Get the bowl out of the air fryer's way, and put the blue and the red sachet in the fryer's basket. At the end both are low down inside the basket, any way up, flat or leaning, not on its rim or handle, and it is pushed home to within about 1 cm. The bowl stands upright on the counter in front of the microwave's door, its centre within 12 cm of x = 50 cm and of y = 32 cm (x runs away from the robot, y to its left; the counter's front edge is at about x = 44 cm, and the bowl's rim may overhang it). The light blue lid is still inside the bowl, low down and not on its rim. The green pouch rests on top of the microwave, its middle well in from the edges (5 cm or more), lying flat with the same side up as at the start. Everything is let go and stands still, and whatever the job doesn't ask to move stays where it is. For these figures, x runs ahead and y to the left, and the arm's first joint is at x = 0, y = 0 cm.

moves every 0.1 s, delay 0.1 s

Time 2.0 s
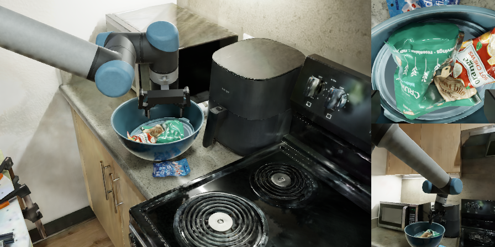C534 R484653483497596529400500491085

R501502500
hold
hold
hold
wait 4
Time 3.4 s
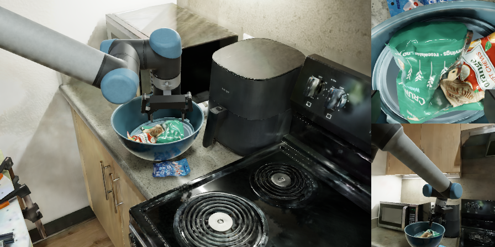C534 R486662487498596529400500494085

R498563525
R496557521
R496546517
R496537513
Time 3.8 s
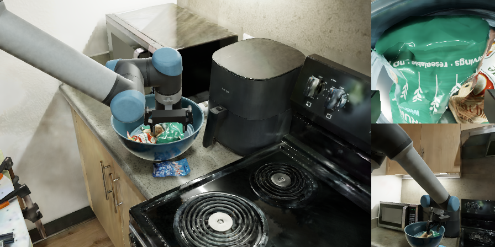C534 R486676492498596529400500494085

R496525509
R496516506
R497509504500499500460
R497505503500499500460
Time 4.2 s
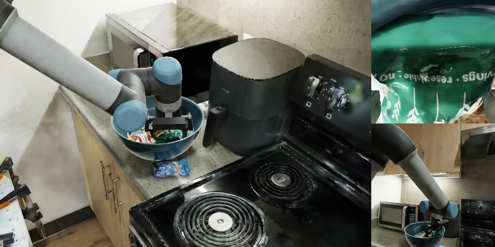C534 R486681494498596529400500494085

R497502502500499500460
R498501501
R499499500500500500460
R499499500500500500460
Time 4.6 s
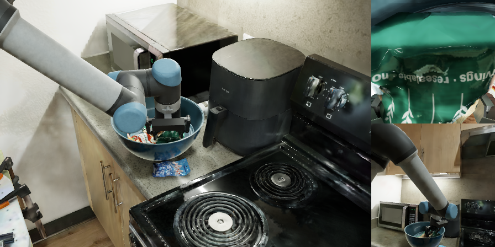C534 R485682495498596529400500494063

R500493499500500500460
R500488499500500500460
R501473499
R501459500
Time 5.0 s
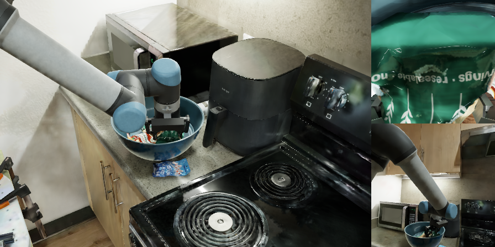C534 R485681495497596529400499494063

R502446500
R503438500
R503439500
R503443500
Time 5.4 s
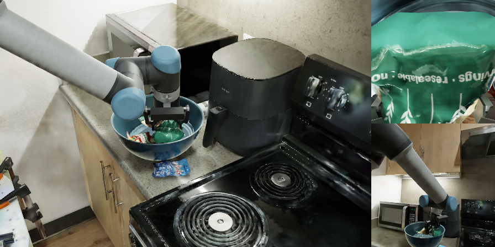C534 R485670495497596529400499494063

R502454500
R502464500
R502475500
R502483499
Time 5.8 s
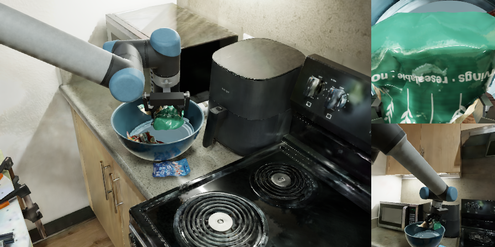C534 R485661495497596529400499494063

R502489499
R503492499
R503493500
R503494500
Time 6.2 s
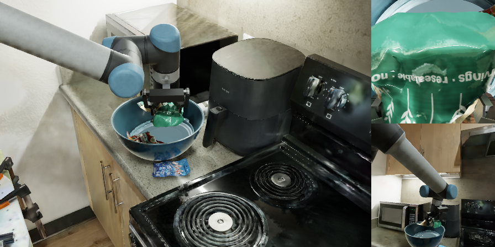C534 R485659495497596529400499494063

R503495500
R502496499
R501498499
hold
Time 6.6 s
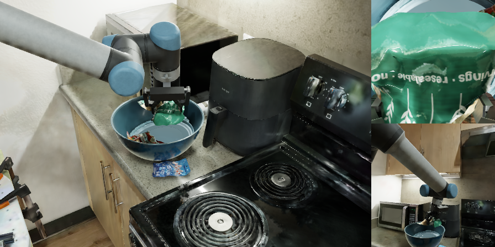C534 R485657495498596529400500494063

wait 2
R498495500500502500490
R495489501500503500490
R489471503501507500490
R483455505501510500490
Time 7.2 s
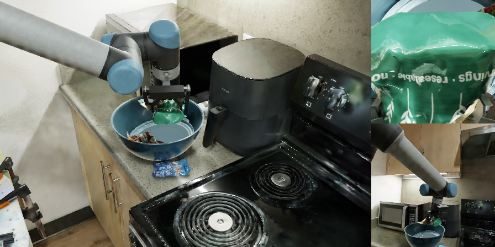C534 R485655495499596529400500495063

R475435508502515500490
R469420510502518500490
R466410517503521500490
R465405524503522500490
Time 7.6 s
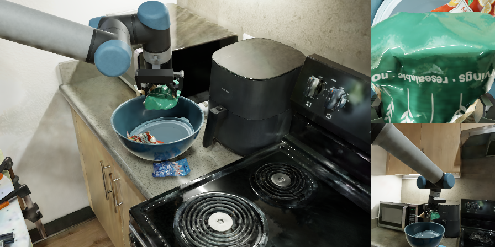C534 R479639496503595530400500508063

R471414542503523500490
R477424558503523500490
R487445577503521499490
R496462592503519499490
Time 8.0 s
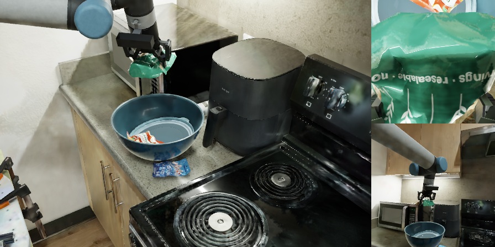C534 R474621504508595531403500525063

R503479602503517499490
R508490608503515499490
R511497611503514499490
R512501613503513499490
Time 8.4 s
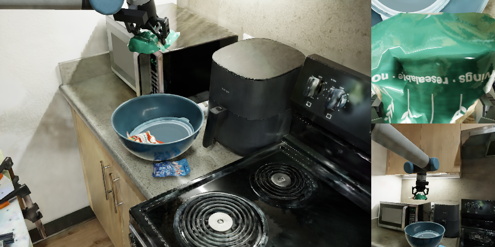C534 R474613530514594532409500541063

R513503613503513499490
R513505613502513499490
R512506605502512499490
R511506598502511499490
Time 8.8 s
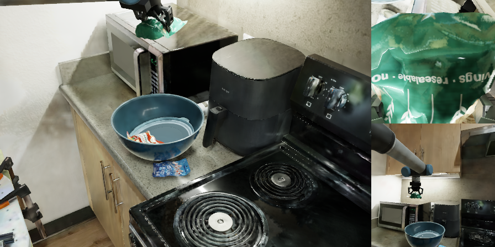C534 R478613553518593532413500550063

R508512581502509499490
R506518566502508499490
R504527547501505500490
R502534532501503500490
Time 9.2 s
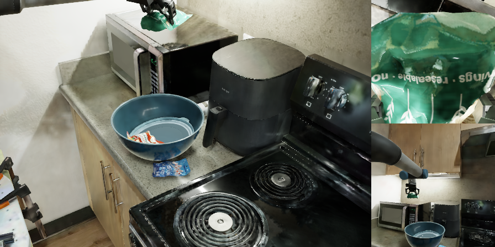C534 R480615575522592532418500558063

R501534520
R500531512
R499524507
R498518505
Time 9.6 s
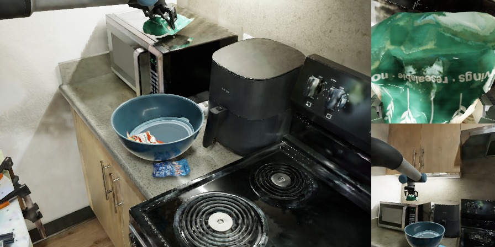C534 R481622579523592532419500559063

R498513503499500501522
R497509503499500501522
R498507502499500501522
R498504502499500500522
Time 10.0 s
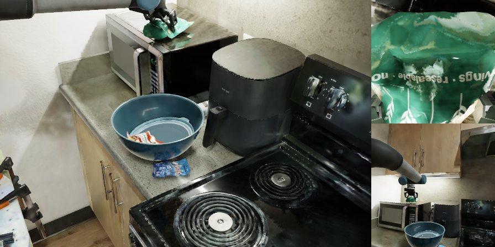C534 R481624580523592532419500559068

R499502501500500500518
hold
hold
R500498499
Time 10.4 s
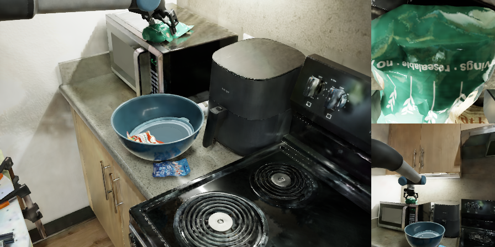C534 R480625580523592531419500559085

R500498499
R500498499
R501497499
R501497499
R501497499
R501497499
R501498499
hold
